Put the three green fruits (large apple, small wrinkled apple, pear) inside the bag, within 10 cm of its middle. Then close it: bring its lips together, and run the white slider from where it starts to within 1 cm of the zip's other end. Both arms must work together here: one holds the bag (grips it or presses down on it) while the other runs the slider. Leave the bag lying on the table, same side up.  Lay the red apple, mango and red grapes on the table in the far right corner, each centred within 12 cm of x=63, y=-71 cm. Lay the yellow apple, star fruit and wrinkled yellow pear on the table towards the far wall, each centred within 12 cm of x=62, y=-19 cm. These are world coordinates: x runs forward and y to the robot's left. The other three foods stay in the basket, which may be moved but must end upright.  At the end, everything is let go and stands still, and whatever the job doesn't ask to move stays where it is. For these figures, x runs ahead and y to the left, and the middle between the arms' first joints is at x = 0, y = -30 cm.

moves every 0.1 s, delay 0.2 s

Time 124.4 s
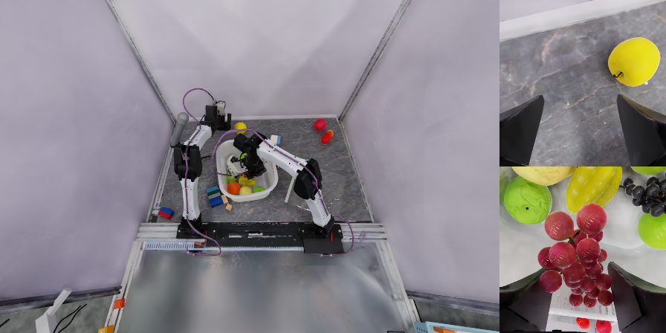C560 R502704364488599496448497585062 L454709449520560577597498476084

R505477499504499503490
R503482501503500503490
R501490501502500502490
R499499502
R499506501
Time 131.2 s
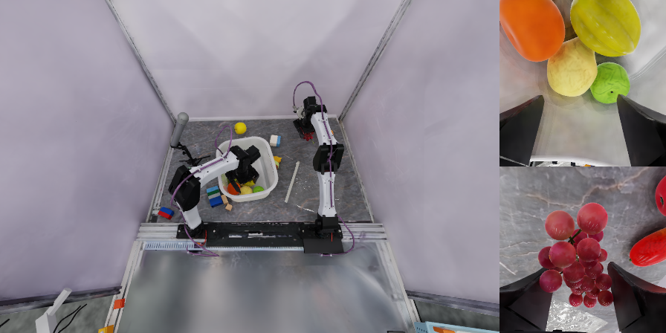C560 R578715430504593537591482536061 L489713346497600504582501557084

R535525528509519502490 L495500496
R531522529512517501490 L497499498
R525519531514514501490
R515517525513510500490
R508514521511507500490
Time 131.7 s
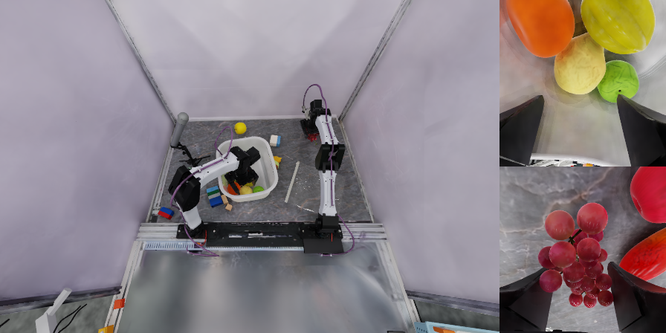C560 R590725436509591540597482518061 L488713344495600501582504557084

R503504517510504500516
R502503512507504501517 L501500502
R501503509505503501516 L501499502
R500497508505503501500
R501496508505502501500
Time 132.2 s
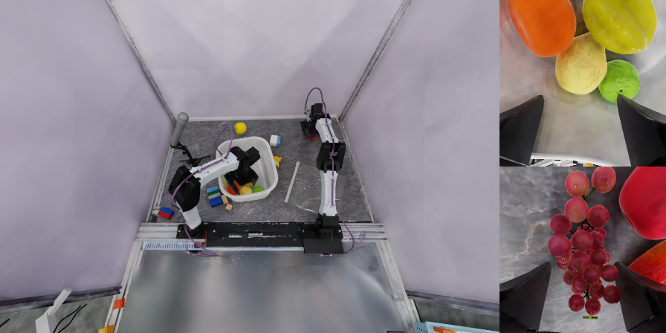C560 R592731440512589545597481512075 L488713344494600500582504557084

R501496507504502501500
R501496505503502501500
R501495504503502500500
R501496502
R500485497
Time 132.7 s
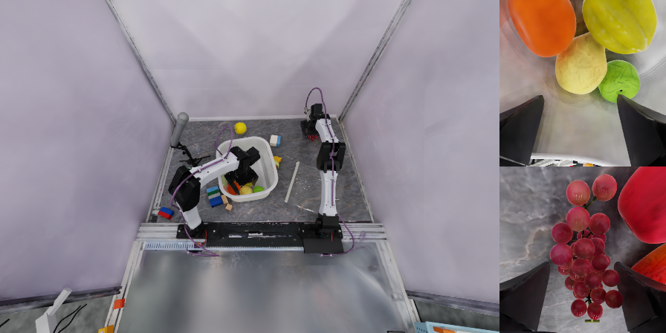C560 R592731442512587547598481510076 L488713344494600500582504557084

R499472492
R498456488
R498446484
R497445483
R498450482
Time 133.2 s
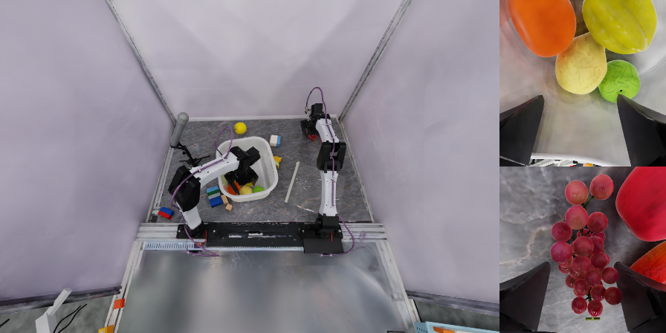C560 R592729441512587548598482508076 L488713344494600500582504557084

R498460482
R498468483
R498472484
R498475485
R499476486
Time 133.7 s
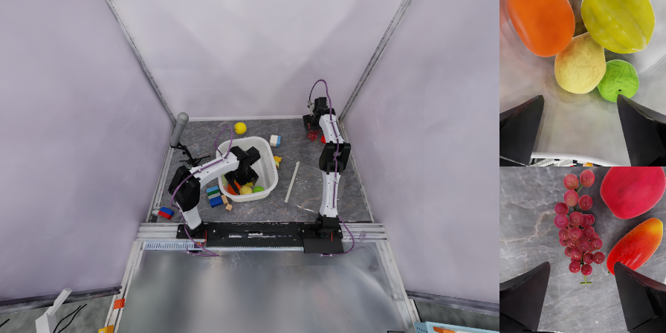C560 R592716438512586550598482508076 L488713344495600501582504557084

R499474488
R499474488
R498475488
R498476489
R499479490
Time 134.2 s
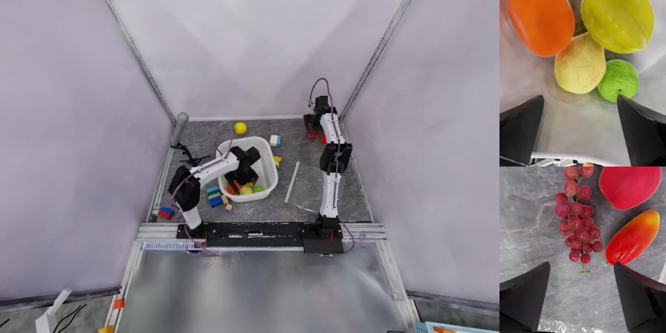C560 R592712435512587548598482508076 L488713344495600501582504556084

R498483491
R499485492
R499485493
R499484493
R499485493
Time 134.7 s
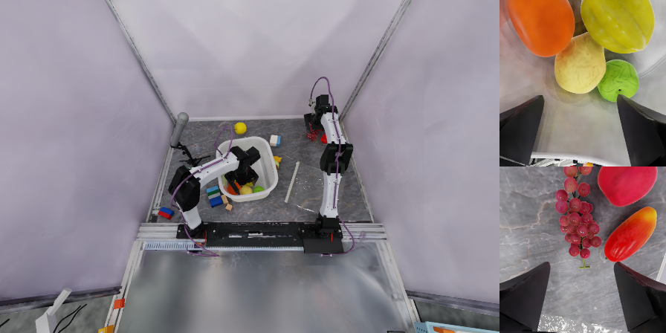C560 R592711434512587548598482508076 L488713344495600501582504556084

R499485495
R498487497
R498492500
R498498501
R498502501
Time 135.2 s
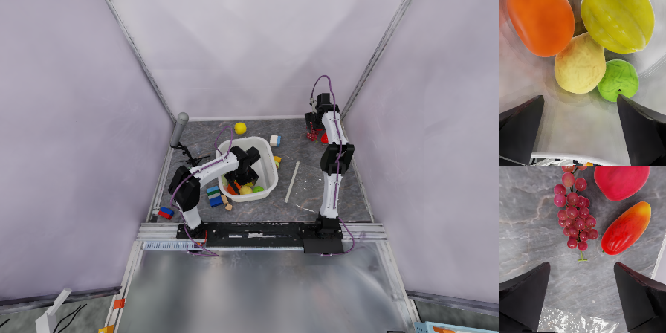C560 R592707433513587548598481507076 L488713344495600501582504556084

R498504501
R499504501
R500505501
R500504501
R500504501
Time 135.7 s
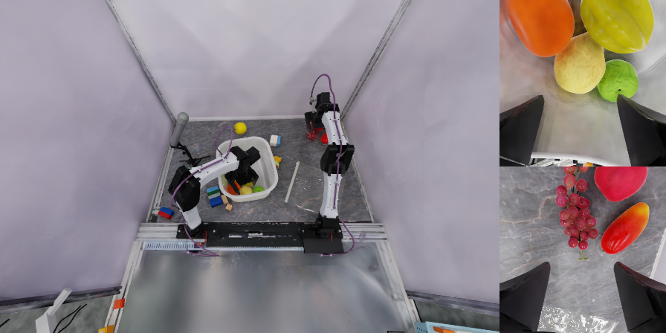C560 R592706433513586549598481507076 L488713344495600501582504556084

R500504501
R500504501
R500504501
R500504501
R500504501
R500504501
R500504501
R500504501
R500503501
R500503501 L500503499496494502495
R500503501 L501506499493489504495
R500503501 L500506498493490504500
R500503500 L498509495493492505500
R500503500 L493519493494494505500
L493526493495495504500
L493528494495496504500
